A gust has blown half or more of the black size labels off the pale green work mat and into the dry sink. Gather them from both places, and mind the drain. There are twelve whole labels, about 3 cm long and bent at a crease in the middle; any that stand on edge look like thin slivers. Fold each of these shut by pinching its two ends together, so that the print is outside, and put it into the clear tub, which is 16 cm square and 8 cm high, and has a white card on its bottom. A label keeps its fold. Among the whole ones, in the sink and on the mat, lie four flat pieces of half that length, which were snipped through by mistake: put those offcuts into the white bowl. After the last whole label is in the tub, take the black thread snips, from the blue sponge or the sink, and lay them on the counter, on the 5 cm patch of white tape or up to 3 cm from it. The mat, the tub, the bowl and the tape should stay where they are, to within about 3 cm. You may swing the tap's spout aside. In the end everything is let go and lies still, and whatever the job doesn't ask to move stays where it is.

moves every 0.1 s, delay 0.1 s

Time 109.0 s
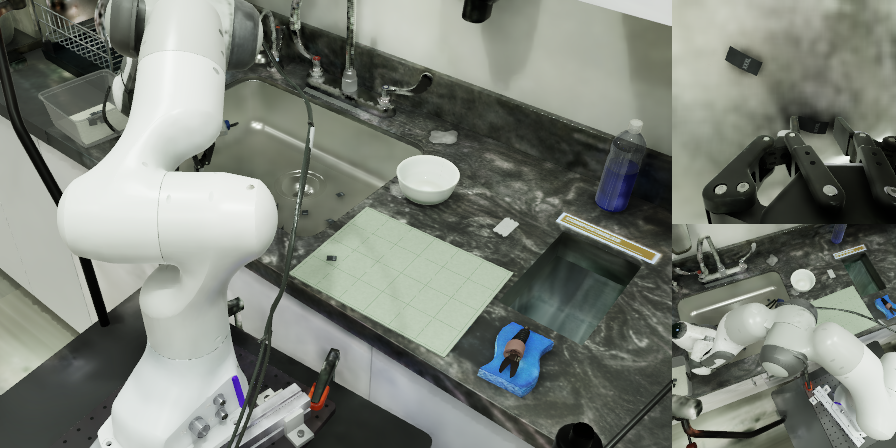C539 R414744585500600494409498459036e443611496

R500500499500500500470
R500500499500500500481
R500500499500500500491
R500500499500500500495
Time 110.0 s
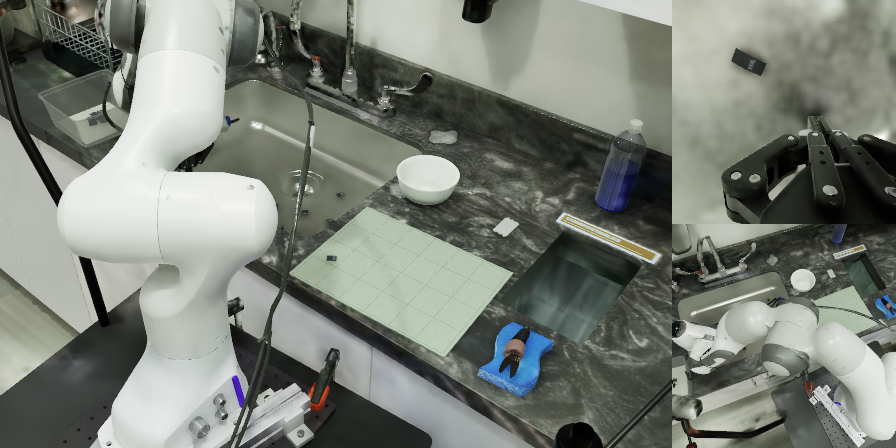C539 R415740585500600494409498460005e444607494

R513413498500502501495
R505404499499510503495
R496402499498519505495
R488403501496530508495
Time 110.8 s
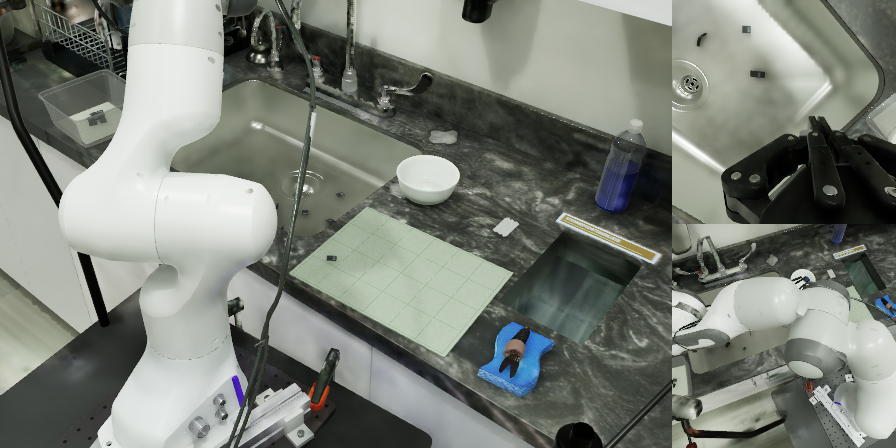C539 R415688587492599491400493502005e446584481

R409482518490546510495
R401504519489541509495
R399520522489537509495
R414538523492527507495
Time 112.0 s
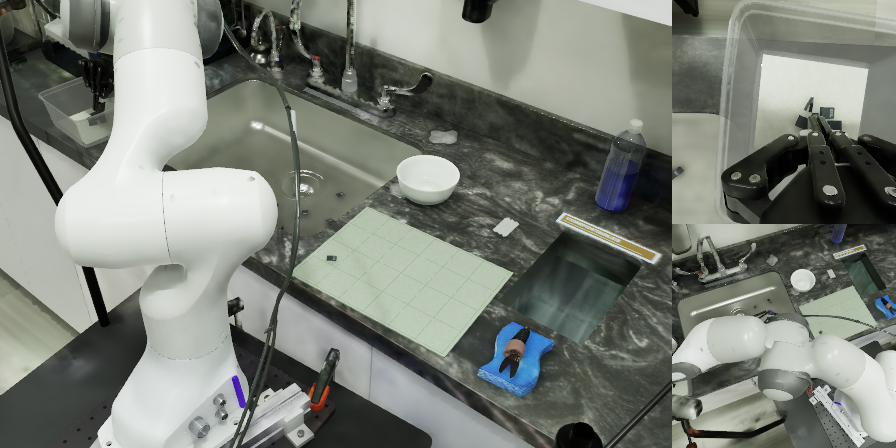C539 R370700590476596486423490564005e430606492

R490503513502501503495
R491504511502501503495
R491505510501501503495
R492504509
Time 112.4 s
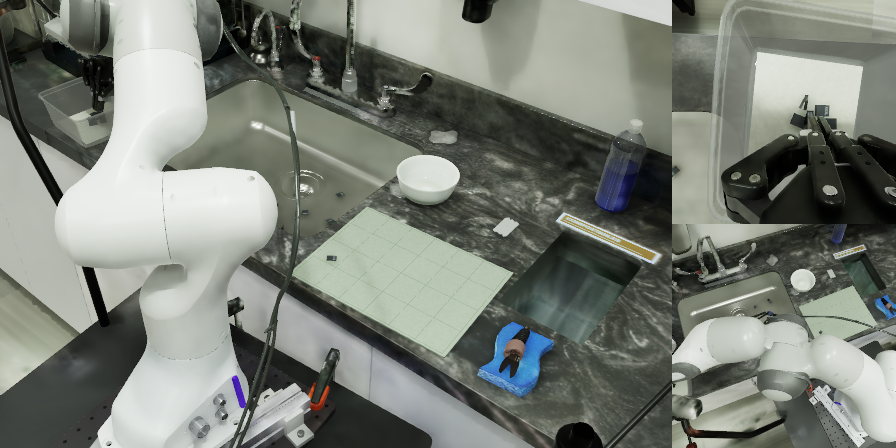C539 R369700592475596486424489564005e429607492

R494502509
R496499507
R499497505
R501497503
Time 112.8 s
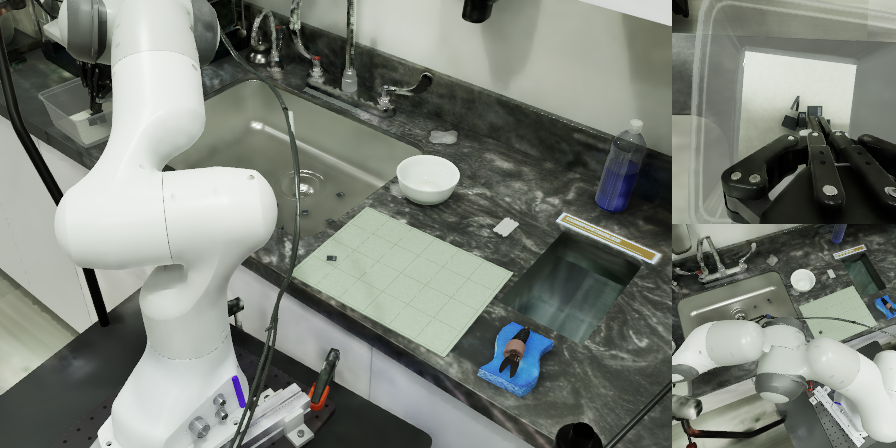C539 R367701594473595487425487565005e428610493

R501498501
hold
R501500498
R501501498
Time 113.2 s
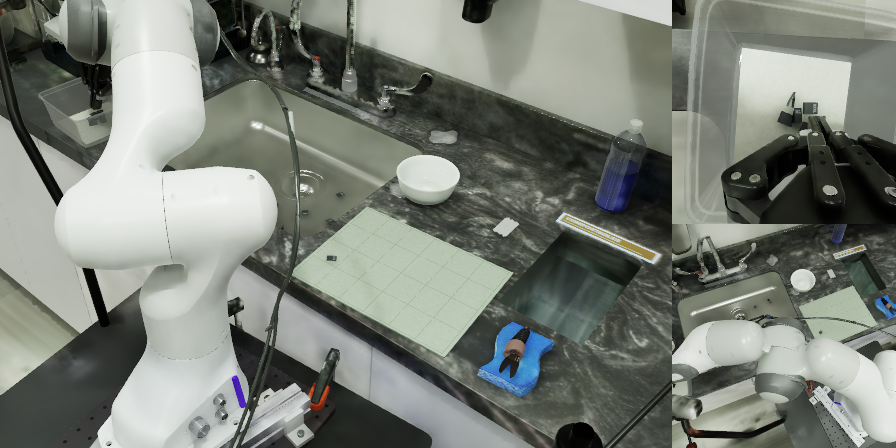C539 R367700595472595488425486564005e428610493

R501501498
R501501498
R501500498
R501500498
R501500498
R501500498
R501500498
R501500498
R501500498
R501499498
R501499498
R501499499
R501498499
R501498499
R500498499
R500498499
R500498499
R500498499500500500514
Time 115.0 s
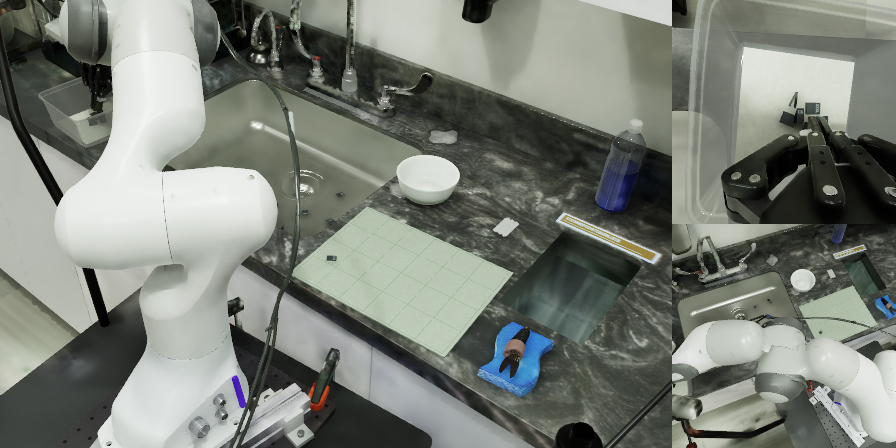C539 R367701594473595488424487564005e428610493

R500498499500500500513
R502493499500500500512
R504488499
R510477498
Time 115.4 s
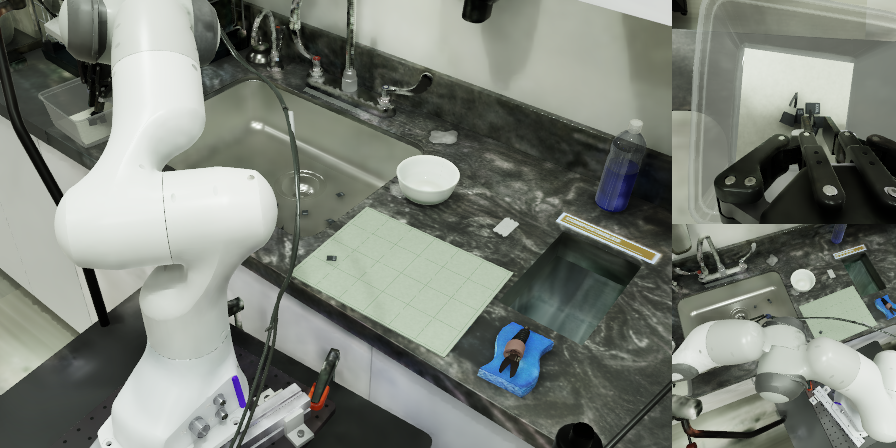C539 R367700594473595488424487564019e428609493

R515467497
R528456495
R539449492
R559457489501496499536
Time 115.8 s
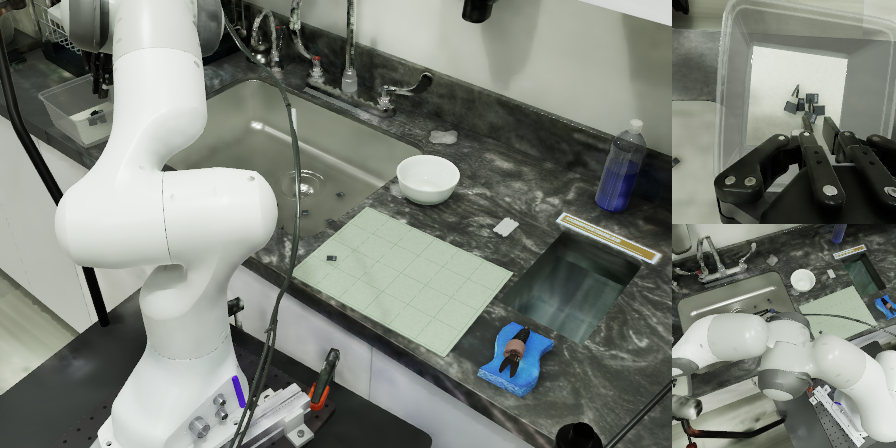C539 R372691595473596489425486564019e431603491

R575467486502492498536
R587485483504487496532
R592498481505483495523
R581527480508479493513
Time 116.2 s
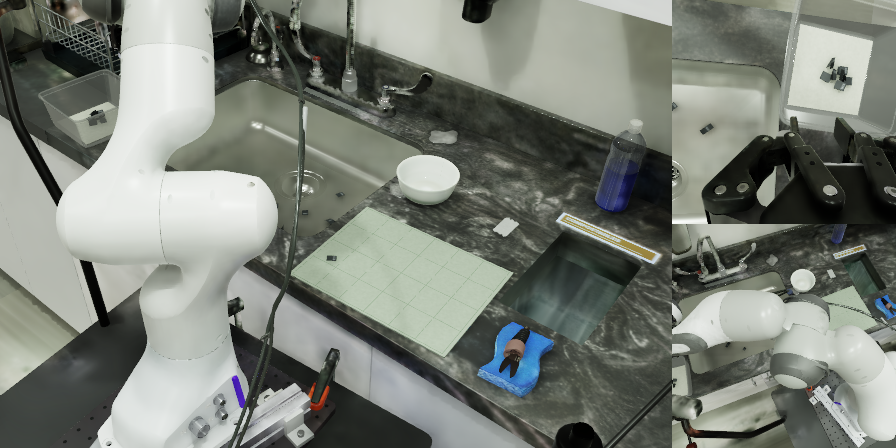C539 R394681593475596489420485558046e440592486

R569551481510477491500
R554572480510475490500
R545582481510474489500
R541585483510474490500
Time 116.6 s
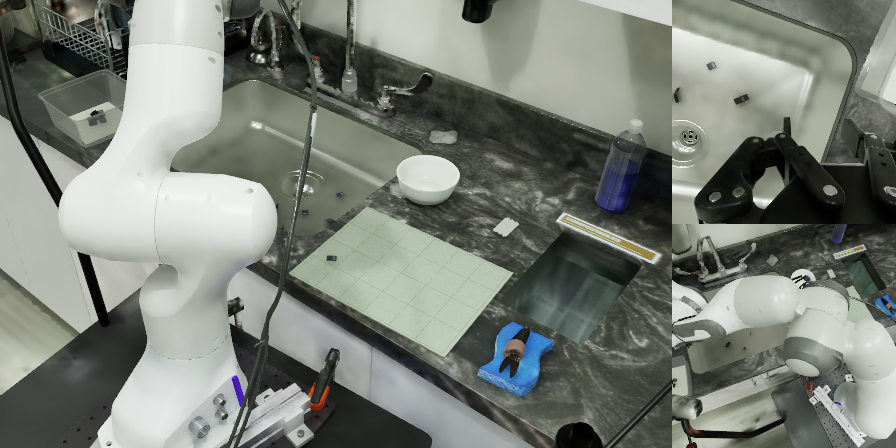C539 R415694587482598491408487538055e448586483

R541583487509475490500
R541582491508477491500
R541582495507479492500
R533575500506484494500
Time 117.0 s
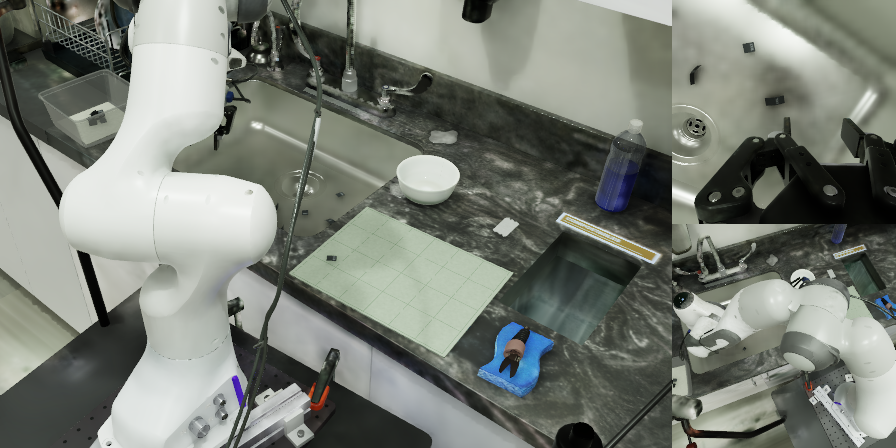C539 R429722578494600495401494513055e450589485

R526568505505489496500
R515552510504493498500
R507539514504495498500
R502523517504496498500
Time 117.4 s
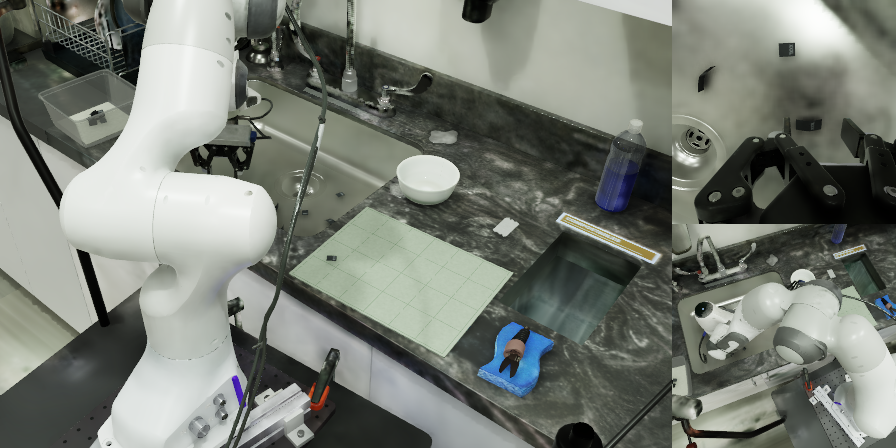C539 R436738574496600496400496506055e452595489

R500512519504497498500
R499506520503498498500
R499504520503498498500
R499504519503498498500
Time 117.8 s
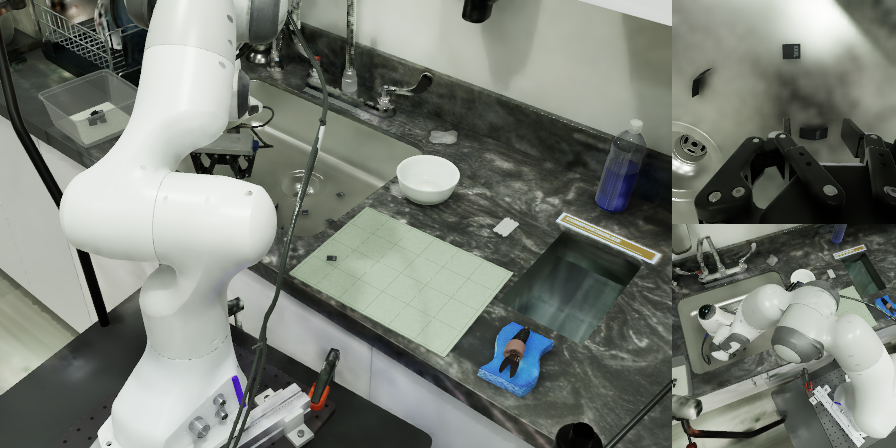C539 R436741574496600497400496505055e453598490

R499505519503498498500
R499505517503498498500
R498505515
R499503511
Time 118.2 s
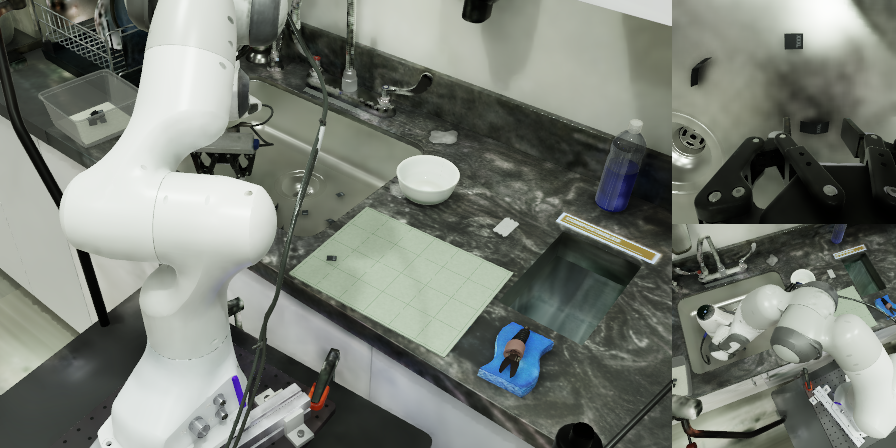C539 R436742577497600498400497503055e453599491

R500501507
R501499503
R502498501
R501498499
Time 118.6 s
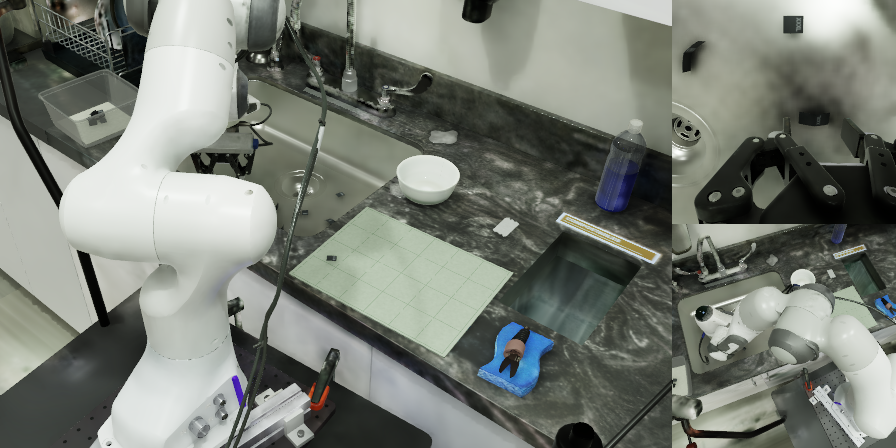C539 R436743579497600499400497502055e452601492

R501498498
R500498497
R500498497
R500498497
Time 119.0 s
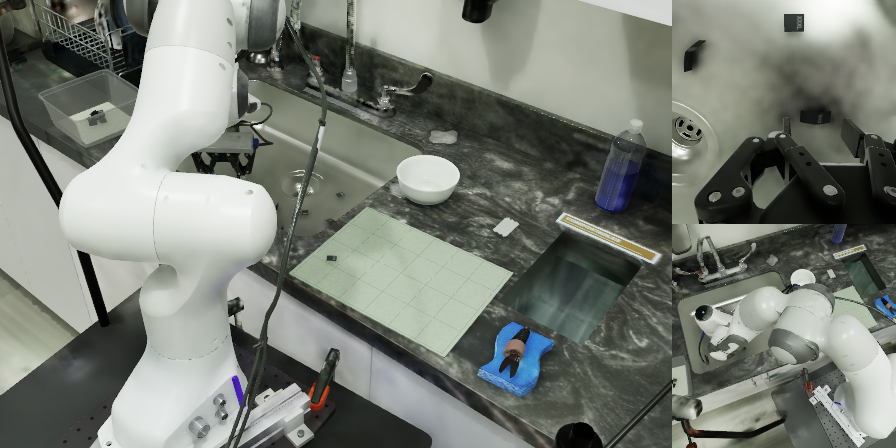C539 R436743580498600500400498502055e452601492

R500498497
R500498497
R500498497
R500498497
R500498497
R500498497
R500498498
R500498498
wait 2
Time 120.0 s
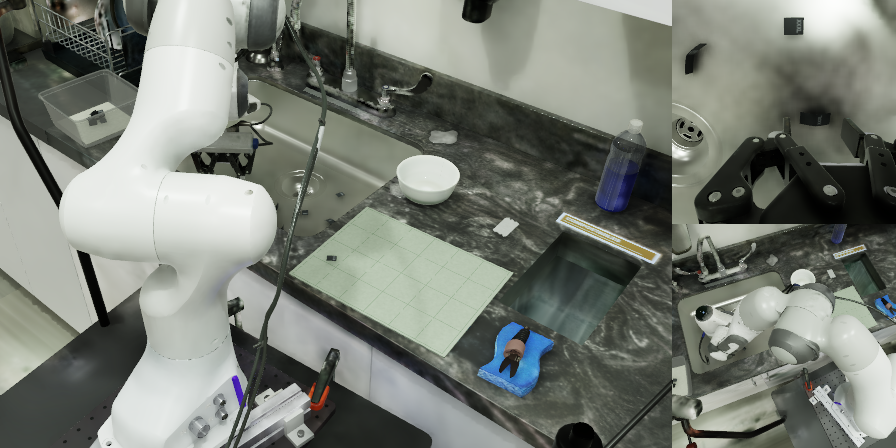C539 R436743579498600499400498503055e452601492

hold
hold
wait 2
R499504500500503501500
R499507498500505501500
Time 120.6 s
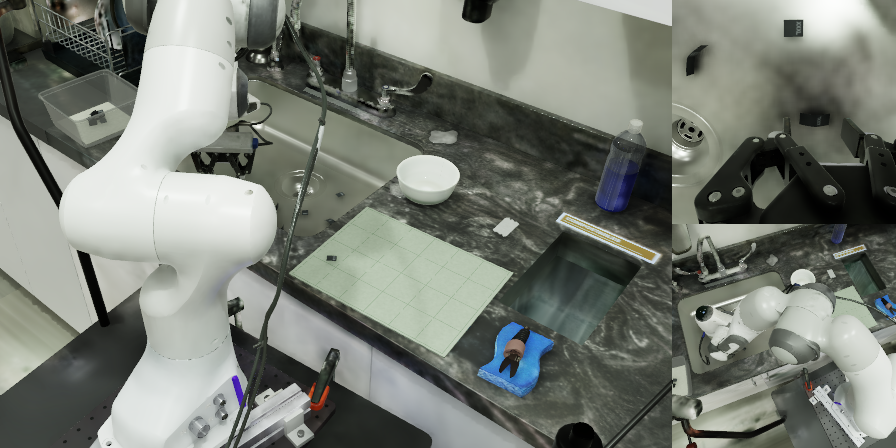C539 R436742579498600499400498503055e452600491

R499508497499504501500
R499509496
R499508498
R500507500
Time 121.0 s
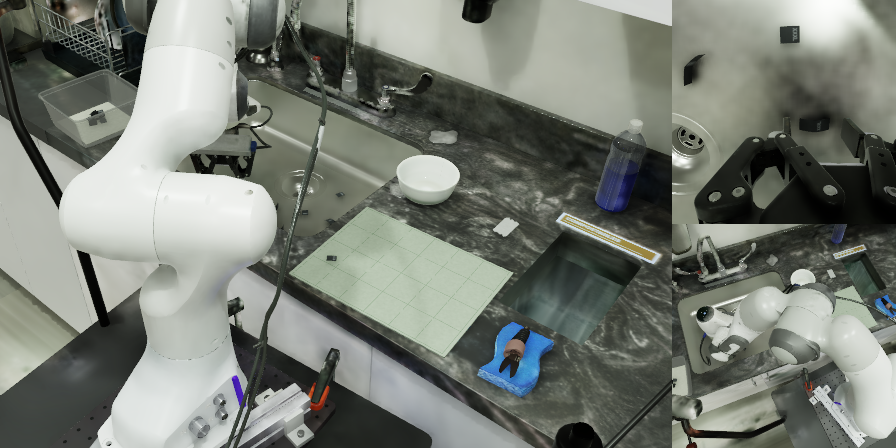C539 R436743577498600499400498506055e452600491

R500506501
R500505502
R499505502
R499505502
R499505502
R499505502
R499504502
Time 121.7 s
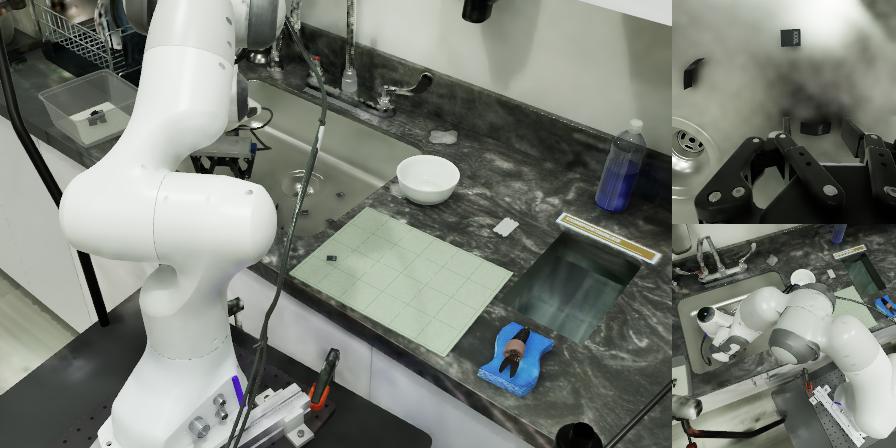C539 R436744577498600499400498506055e452600492

R499502503
R499501503
R499499504
R499499503
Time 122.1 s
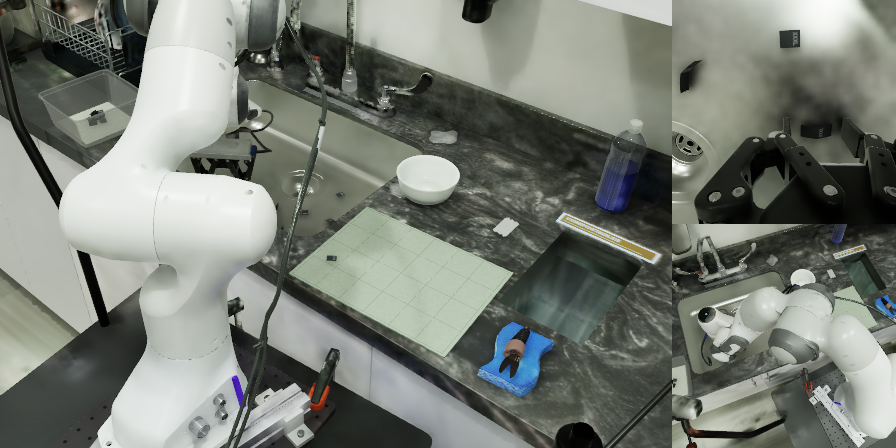C539 R436745577497600499400497507055e452601492

R499500502
hold
hold
hold
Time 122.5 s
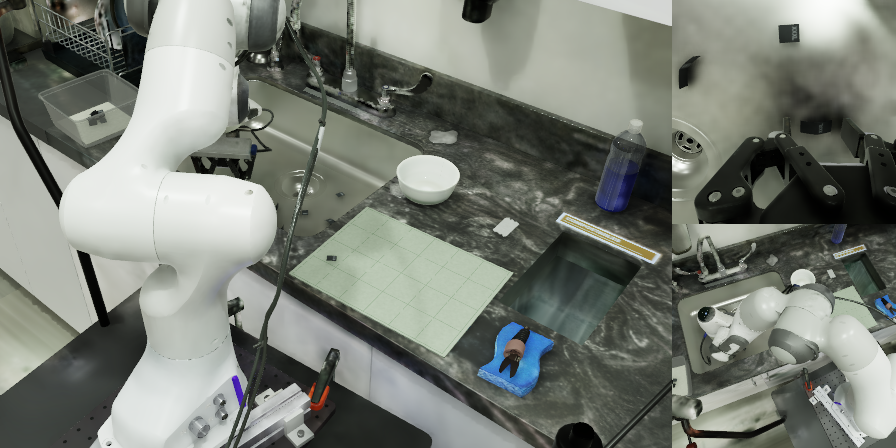C539 R436745578497600499400497507055e452601492

hold
hold
R499499499500499500460
R499499499500499500460
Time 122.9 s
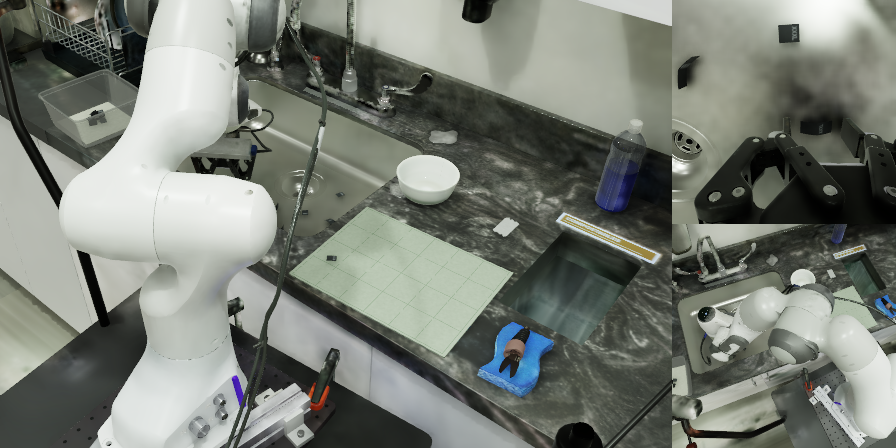C539 R436745578497600499400497507053e452601492

R500499499500500500460
R500499499500500500460
R500499499500500500470
R500499499500500499481
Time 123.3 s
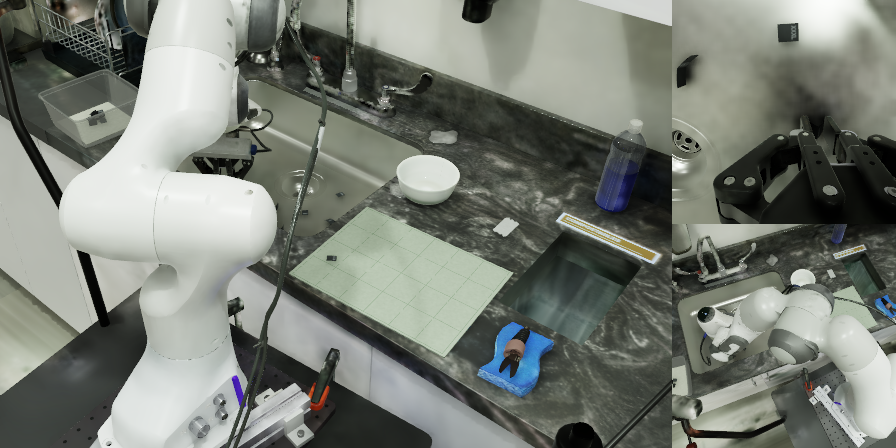C539 R436745578497600499400497507010e452601492

R500499498500500500491
R501499498500500500495
R501499498500500500495
R502499498500500500495
R502499498
R502499498
R501499498
R501499498
R501499498
R501499498
R501499498
R501499498
R501499499
hold
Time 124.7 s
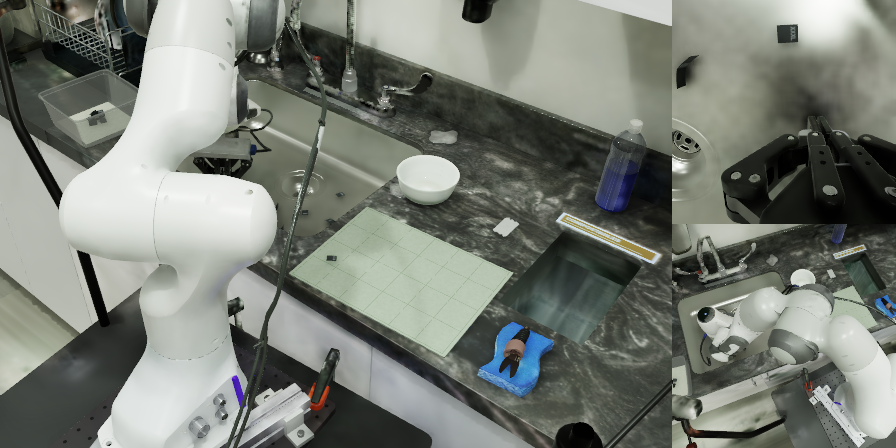C539 R435745577497600499400497507006e452601492

hold
hold
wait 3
R500491501
R500483501
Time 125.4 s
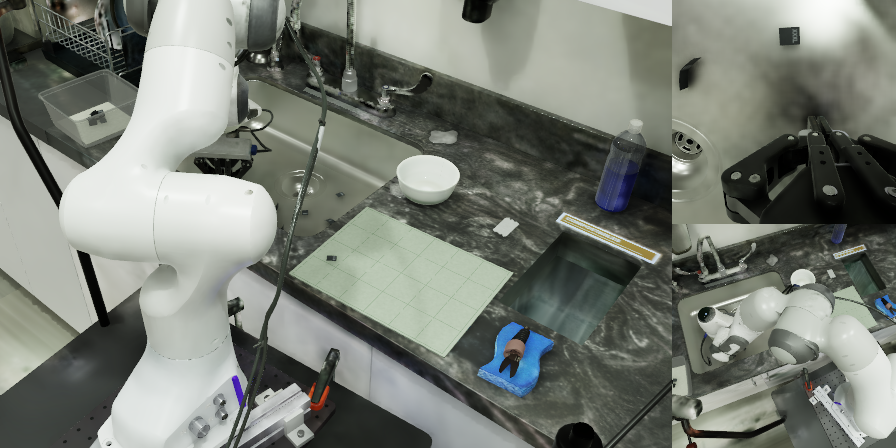C539 R436745577497600499400497507006e452601492

R496464502
R491448502499501501495
R477430504497503503495
R466419506496505505495
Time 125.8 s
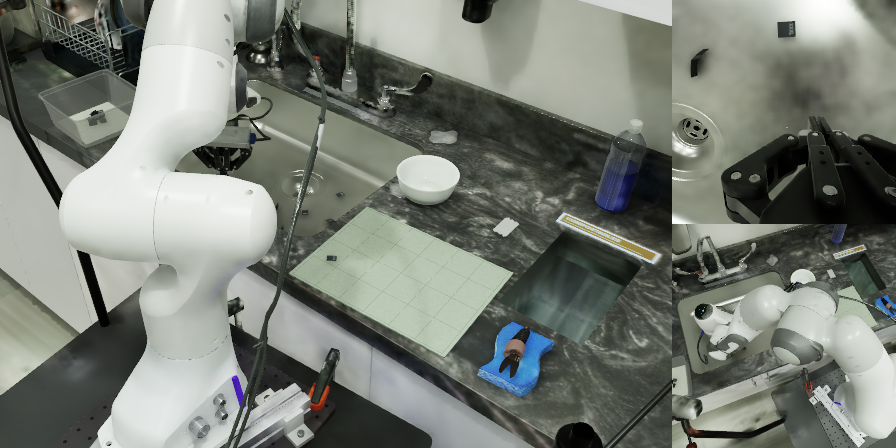C539 R435736579497600500400497507006e451596489

R458413508494507506495
R455412511494509507495
R454414514493511508495
R454417517493512508495
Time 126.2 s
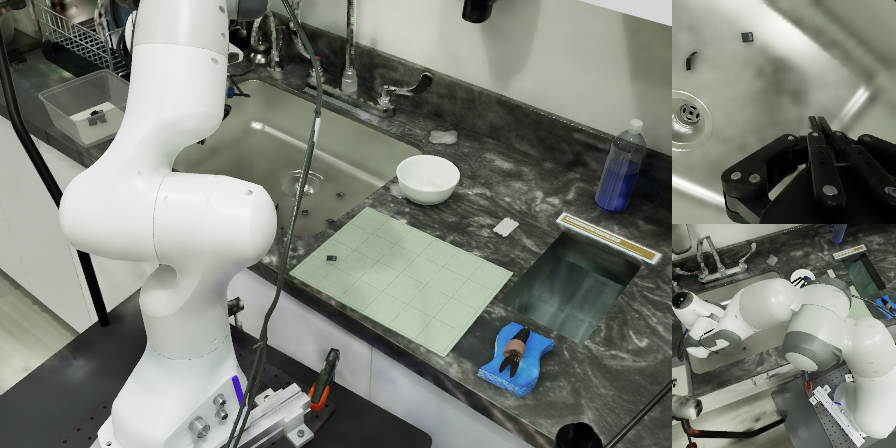C539 R423710582490599497401490512006e450586482

R451422518492512508495
R447426520492513508495
R432449520492512507495
R418470519492512507495
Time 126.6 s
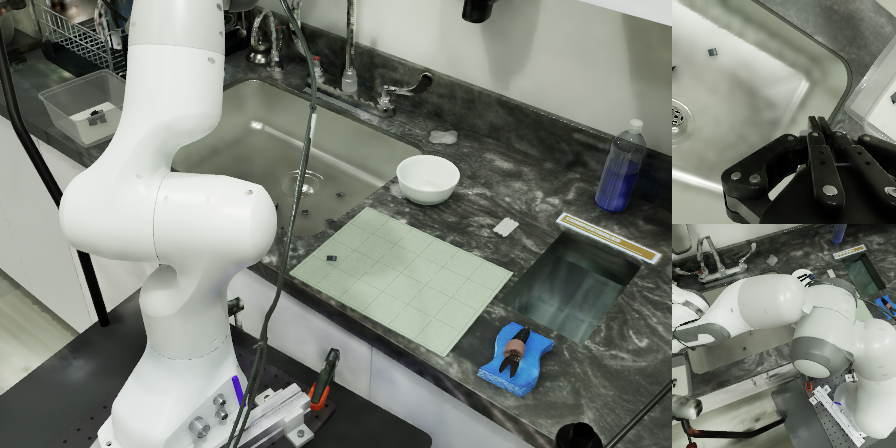C539 R408685585481598493404483522005e447582479

R408497518493510506495
R404517520493509505495
R418539520494507503495
R434552520495506502495
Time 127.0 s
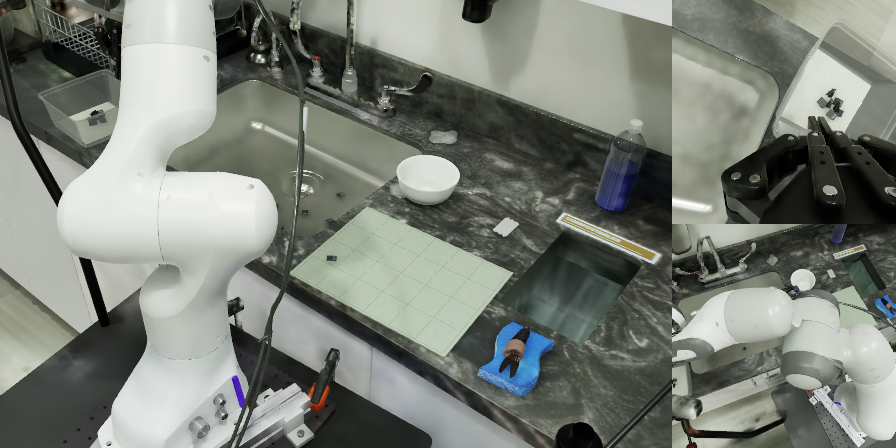C539 R379680587474596489407478529005e439589484

R456557519497505500495
R472556520498505499495
R485544520500505498495
R492534519501505498495
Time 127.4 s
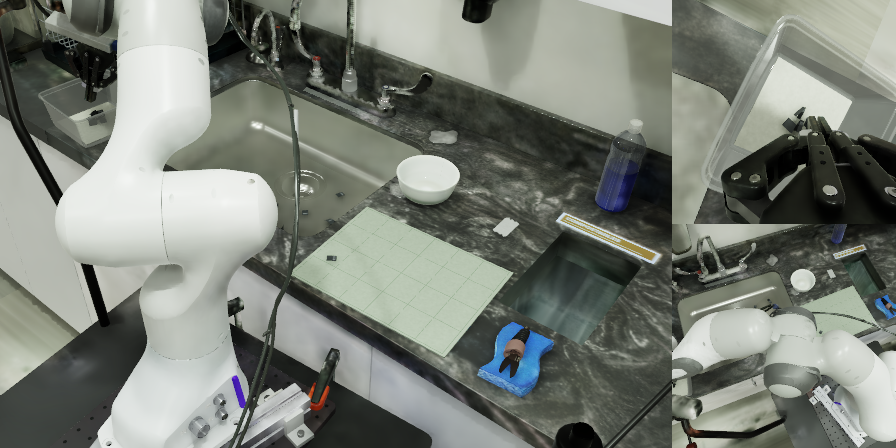C539 R366695588471595486408476531005e433600490

R497521517501505497495
R500513515501504497495
R501508514501504496495
R502508512501504496495
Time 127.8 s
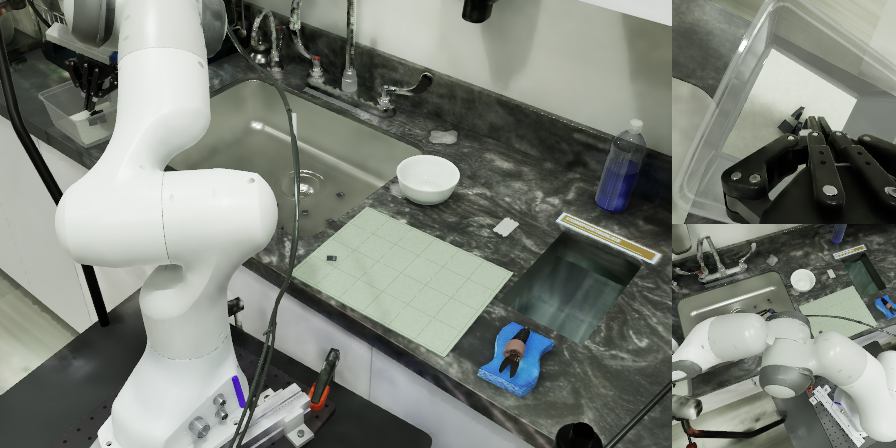C539 R365698589470594486408475531005e431604492

R502508511501504496495
R503510509501503496495
R502509508500503496495
R501505507500502498495
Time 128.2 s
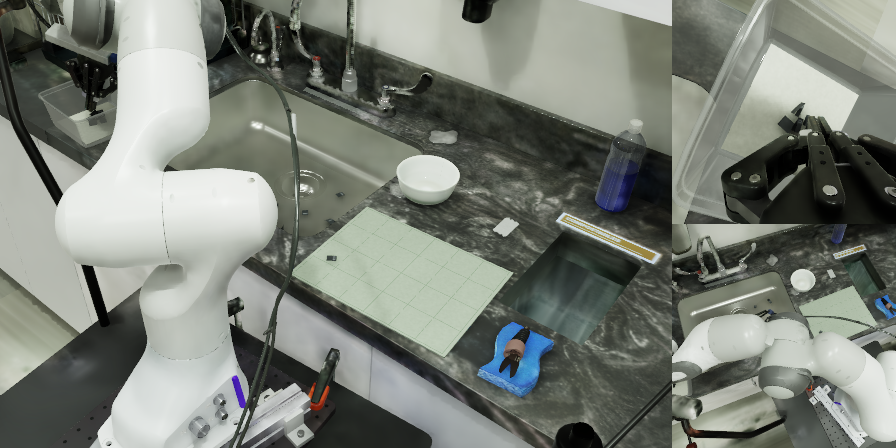C539 R365700591472595487408477533005e431606492

R500500506
R501497503
R502496501
R502496499
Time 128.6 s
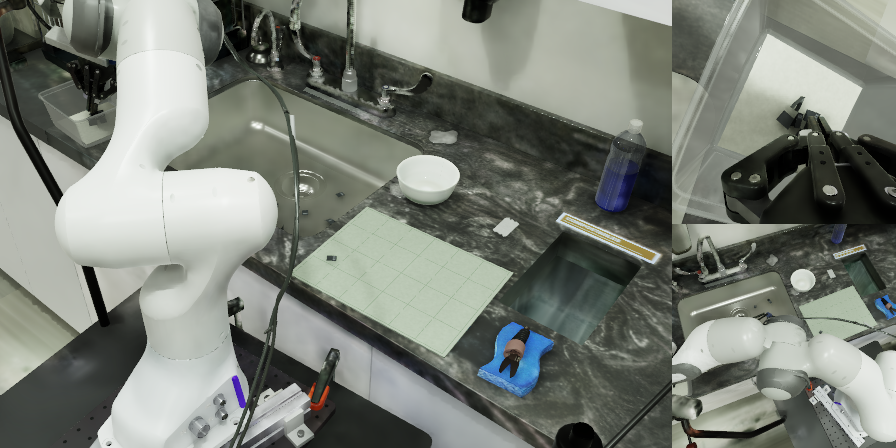C539 R365701593473595488409478534006e430609493

R501498498
R500500498
R500500498
R500500498
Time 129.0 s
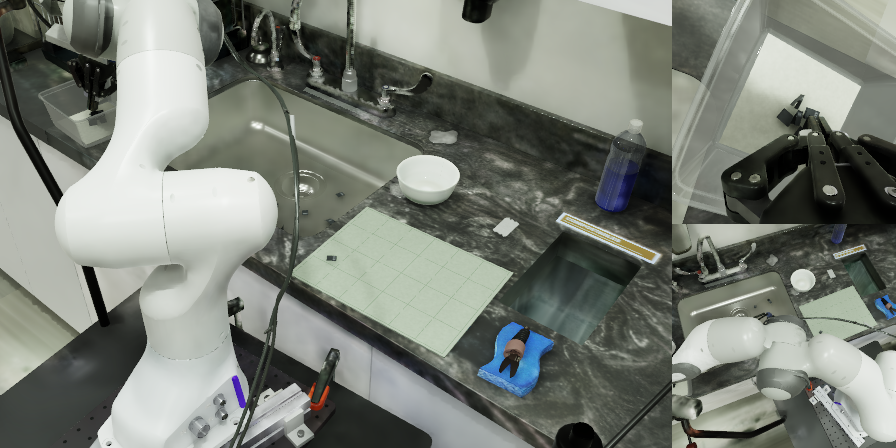C539 R366700593473595488409478534006e430609493

hold
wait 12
R500498500501500500514
R500498500501500500513
R502493499501500500512
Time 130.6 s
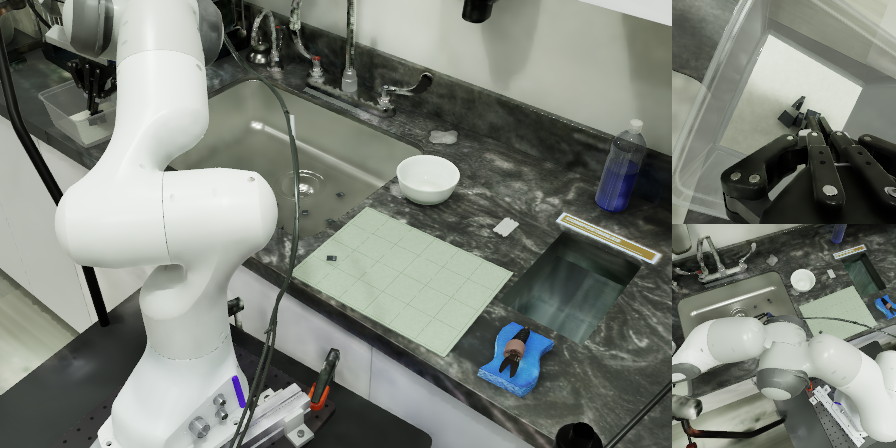C539 R366701592473595487408479534011e430608493

R505488500
R510478500
R515469499
R527459497
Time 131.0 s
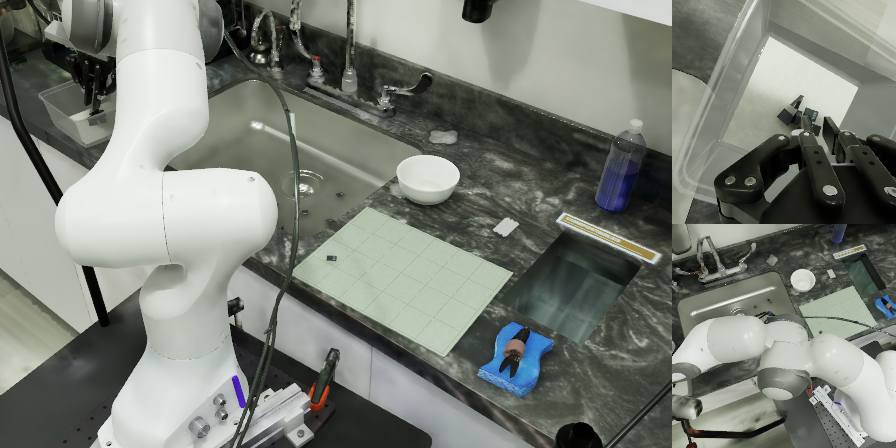C539 R367696593473596489408478534019e431605492

R536452493
R555456489500495500538
R570464486501491500538
R582479483503483500534
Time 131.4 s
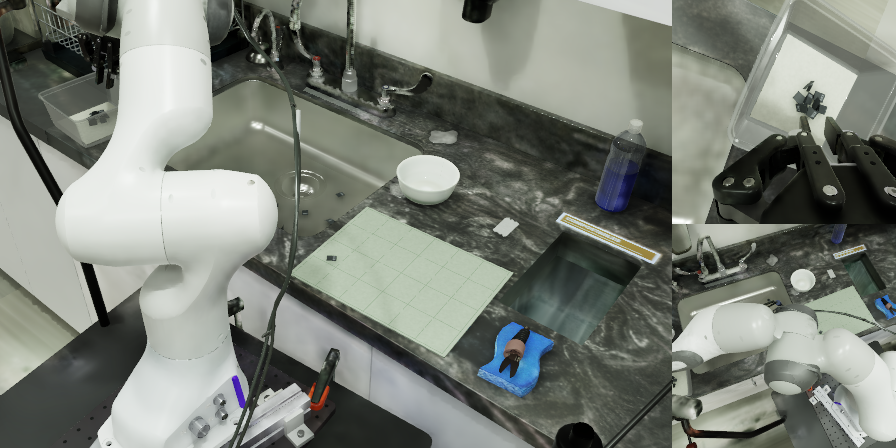C539 R377685593474596490408479532027e436597489

R588491481504478500525
R585511476506472499515
R579526473508468498505
R570542471510464497500
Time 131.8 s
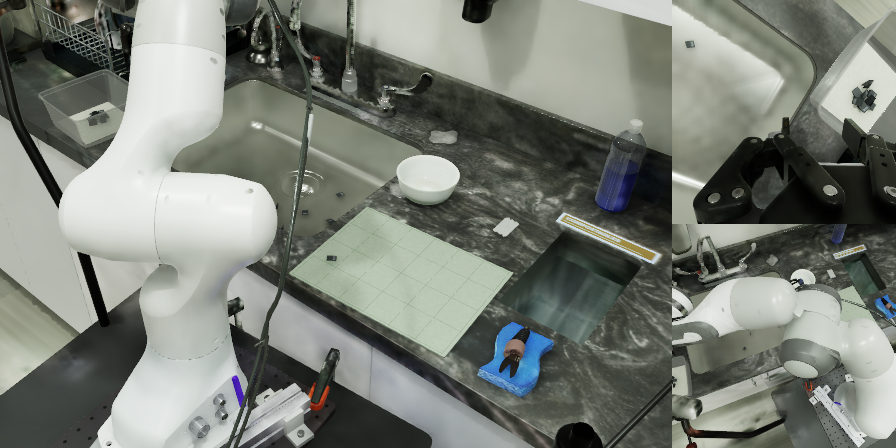C539 R404682590478597489403479511057e447587484

R564552469511462496500
R560556469511461496500
R559556470510461496500
R559555472510461496500
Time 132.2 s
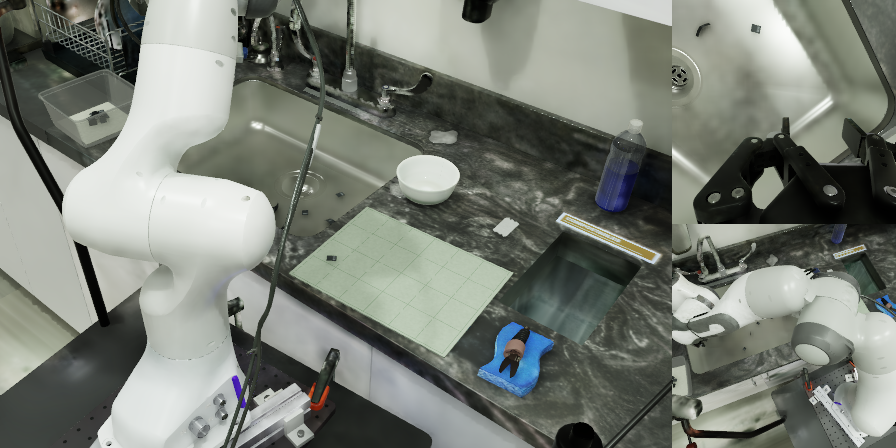C539 R425699581485598491405483474057e455583480

R560553474509461496500
R560553476509463496500
R559553478508464496500
R558554481507468497500
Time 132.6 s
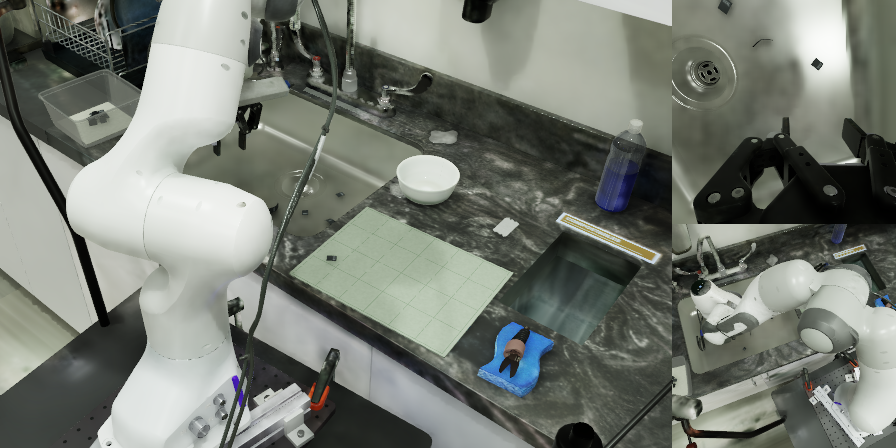C539 R444716570493599493421490440057e462583479

R557556484506472497500
R547554490505480498500
R537551496504486499500
R521542504503492500500
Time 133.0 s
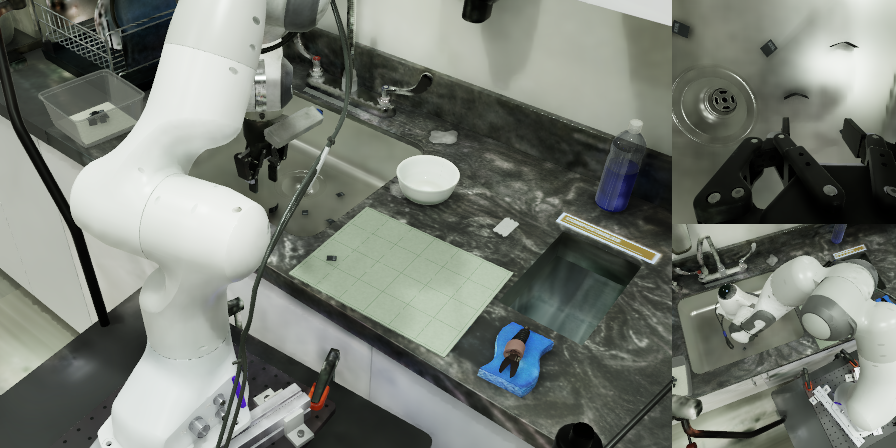C539 R461732561498600495439494421057e469586479

R511533510503495500500
R504521514503497500500
R502511517503498500500
R503506519503498500500
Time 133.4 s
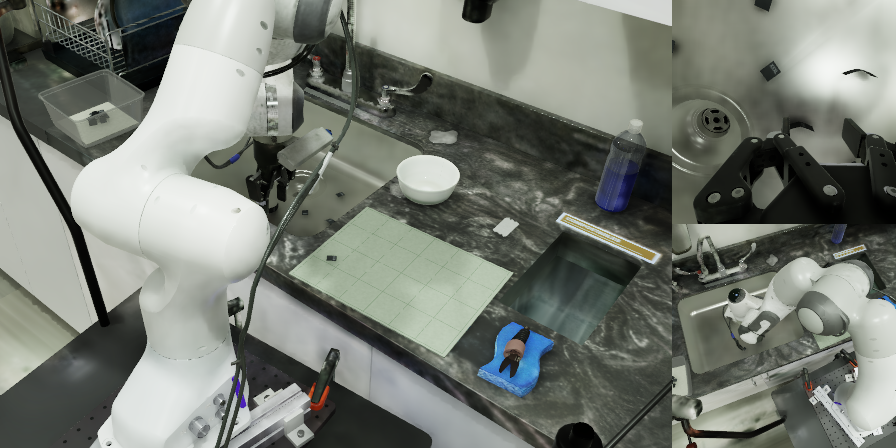C539 R464741558497600495442494419057e472591481

R503503520503498500500
R503503519503498500500
R503504519503499500500
R503504517
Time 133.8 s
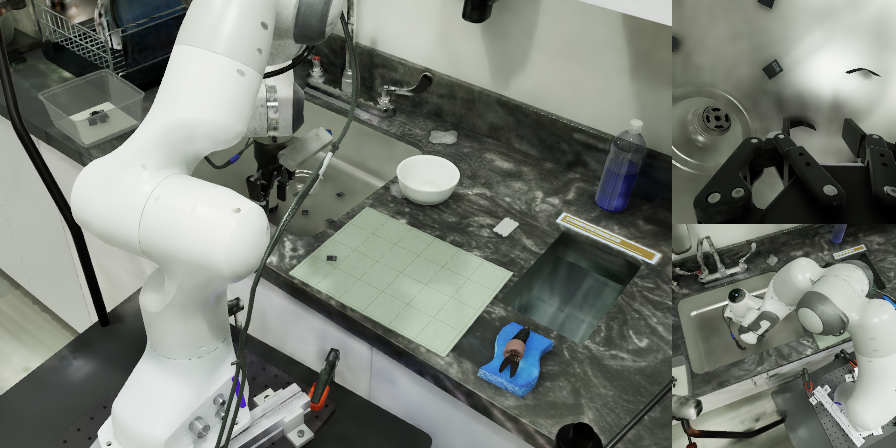C539 R464740560497600496443495418057e472591482

R502505512
R500505507
R500503503
hold
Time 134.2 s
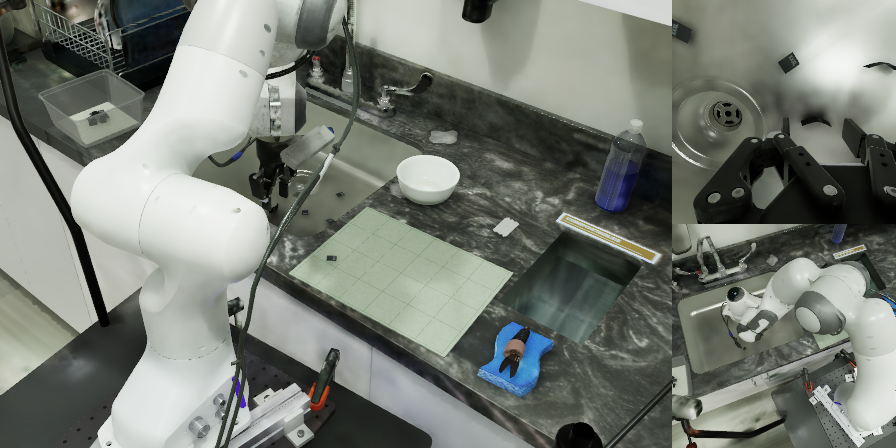C539 R465742563497600498443496418057e473593483

hold
R499497499
R499497498
R500497498
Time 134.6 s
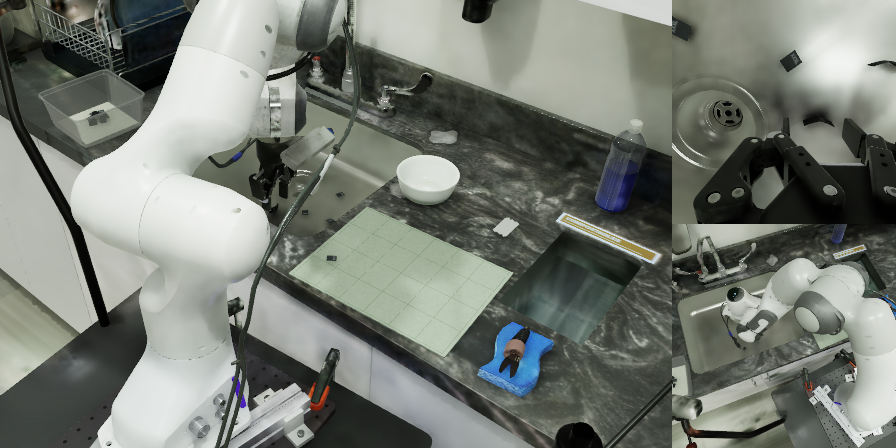C539 R464742563497600498443496418057e473594483

R501498498
R501498498
R501498498
R501497498
R501497498
R501498498
R500498497
R500499497
